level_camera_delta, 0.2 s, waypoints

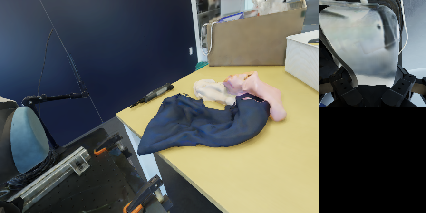R -302 238 -8, -39 91 -16, 38 0 -92, 85. Camera 362, -11 49 86, 97 23 0

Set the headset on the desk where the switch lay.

R500500500500500500496
